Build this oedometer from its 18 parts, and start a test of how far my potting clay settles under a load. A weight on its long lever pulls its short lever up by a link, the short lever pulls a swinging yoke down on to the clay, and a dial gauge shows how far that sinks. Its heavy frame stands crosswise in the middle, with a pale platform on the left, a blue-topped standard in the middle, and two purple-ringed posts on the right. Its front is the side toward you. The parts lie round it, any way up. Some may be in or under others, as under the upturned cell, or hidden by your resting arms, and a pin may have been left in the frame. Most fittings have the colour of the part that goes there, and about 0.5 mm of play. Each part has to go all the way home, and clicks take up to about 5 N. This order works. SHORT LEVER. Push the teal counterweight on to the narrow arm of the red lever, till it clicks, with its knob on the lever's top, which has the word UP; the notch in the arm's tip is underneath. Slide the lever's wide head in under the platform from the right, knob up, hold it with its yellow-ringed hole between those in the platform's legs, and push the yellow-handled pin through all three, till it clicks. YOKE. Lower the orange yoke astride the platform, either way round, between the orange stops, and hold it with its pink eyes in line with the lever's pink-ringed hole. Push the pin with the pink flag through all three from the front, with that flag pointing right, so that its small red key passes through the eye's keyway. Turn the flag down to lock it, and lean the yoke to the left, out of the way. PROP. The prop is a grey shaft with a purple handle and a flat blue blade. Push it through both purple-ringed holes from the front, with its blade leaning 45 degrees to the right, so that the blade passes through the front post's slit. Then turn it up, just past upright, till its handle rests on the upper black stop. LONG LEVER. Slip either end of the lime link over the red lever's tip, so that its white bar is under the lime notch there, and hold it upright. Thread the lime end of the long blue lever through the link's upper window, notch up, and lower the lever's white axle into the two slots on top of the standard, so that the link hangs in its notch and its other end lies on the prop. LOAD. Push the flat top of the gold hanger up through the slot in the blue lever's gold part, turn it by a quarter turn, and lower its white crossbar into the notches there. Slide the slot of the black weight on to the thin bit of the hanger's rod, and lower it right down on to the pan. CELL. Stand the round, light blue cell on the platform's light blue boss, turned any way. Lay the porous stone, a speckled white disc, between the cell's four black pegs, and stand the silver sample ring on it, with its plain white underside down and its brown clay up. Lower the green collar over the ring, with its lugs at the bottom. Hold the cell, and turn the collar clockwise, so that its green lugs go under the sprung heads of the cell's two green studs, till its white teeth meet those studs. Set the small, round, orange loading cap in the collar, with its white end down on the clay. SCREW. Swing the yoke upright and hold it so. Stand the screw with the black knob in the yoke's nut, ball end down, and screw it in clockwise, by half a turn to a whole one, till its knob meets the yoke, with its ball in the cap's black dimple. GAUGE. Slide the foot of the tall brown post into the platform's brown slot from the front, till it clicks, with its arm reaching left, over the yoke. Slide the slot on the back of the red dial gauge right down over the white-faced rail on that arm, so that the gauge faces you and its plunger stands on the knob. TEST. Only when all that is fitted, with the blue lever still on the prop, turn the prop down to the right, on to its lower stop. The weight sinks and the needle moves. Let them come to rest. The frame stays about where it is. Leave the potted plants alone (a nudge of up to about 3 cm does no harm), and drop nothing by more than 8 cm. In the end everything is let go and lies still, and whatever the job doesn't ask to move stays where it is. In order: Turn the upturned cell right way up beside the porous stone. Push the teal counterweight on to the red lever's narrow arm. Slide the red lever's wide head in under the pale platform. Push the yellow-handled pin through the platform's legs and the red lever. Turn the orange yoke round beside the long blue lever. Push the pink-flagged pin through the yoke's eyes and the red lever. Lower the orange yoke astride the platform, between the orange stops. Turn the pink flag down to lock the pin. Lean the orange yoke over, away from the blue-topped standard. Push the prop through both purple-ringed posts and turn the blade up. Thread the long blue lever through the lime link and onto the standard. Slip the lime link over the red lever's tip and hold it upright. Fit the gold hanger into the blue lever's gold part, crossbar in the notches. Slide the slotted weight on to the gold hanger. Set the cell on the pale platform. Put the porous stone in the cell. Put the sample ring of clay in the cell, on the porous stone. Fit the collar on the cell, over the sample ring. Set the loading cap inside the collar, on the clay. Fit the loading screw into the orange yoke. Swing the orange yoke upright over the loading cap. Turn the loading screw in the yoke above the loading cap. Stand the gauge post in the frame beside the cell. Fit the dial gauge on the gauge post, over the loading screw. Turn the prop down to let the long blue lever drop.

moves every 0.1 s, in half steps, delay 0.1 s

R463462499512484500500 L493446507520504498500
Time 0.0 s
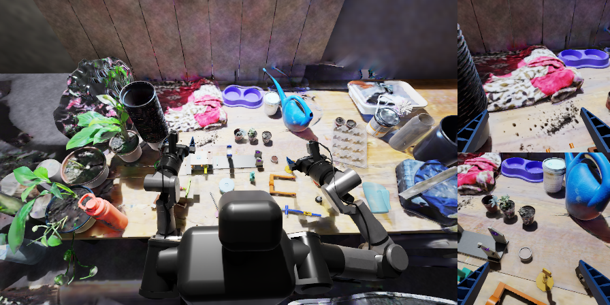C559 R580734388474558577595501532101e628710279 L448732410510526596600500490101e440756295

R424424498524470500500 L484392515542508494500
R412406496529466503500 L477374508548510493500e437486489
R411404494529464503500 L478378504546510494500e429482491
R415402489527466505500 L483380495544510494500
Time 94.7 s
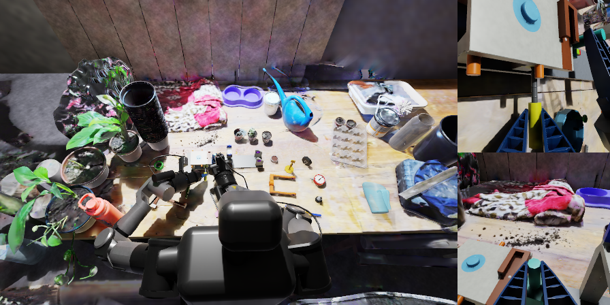C559 R485766406468526591594498534014e567746316 L474779382559562552571430503014e400732289

hold
R500502500
R500502500500500500514
R500500500500500500506
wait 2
R502504500
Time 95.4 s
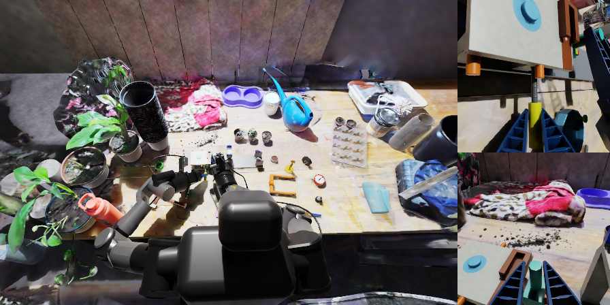C559 R484766406467526591594498534020e567746316 L474779382559562552571430503014e400732289

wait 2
R503500495
R506498489
R508496478
R513496473
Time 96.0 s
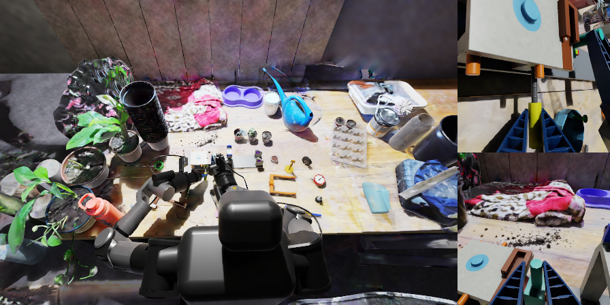C559 R485765404467526591594498534020e568746316 L474779382559562552571430503014e400732290

R500490476487490484500e520474529
R488484480474480470500e514446565
R476458490478472471507
R472458491477468476507
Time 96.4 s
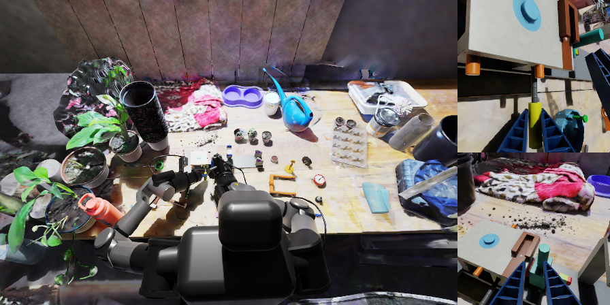C559 R484765398463543582589491544021e571740322 L474779382559562552571430503014e400732290

R468472502479462484505
R462482513482458491500
R468502524488458500500
R467508529494456509500
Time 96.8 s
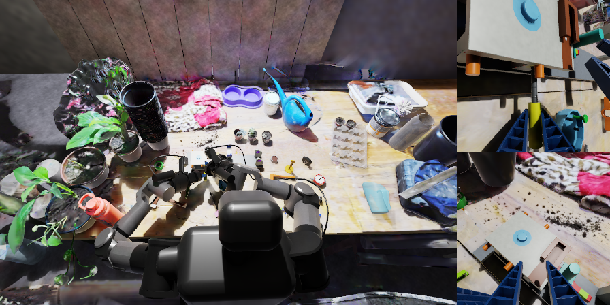C559 R475763397446560559570492571027e573727333 L474779382559562552571430503014e400732290

R473520529499460518500
R475520527505466526500
R491518520503482516500
R507508517
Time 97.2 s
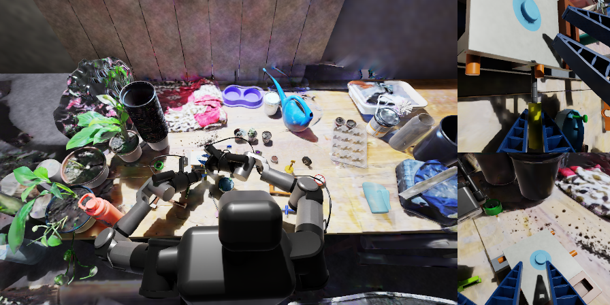C559 R467766400424550540547500589027e575722336 L474779382559562552571430503014e400732290

R503498506
R503498504
R503500504
R505500503
hold
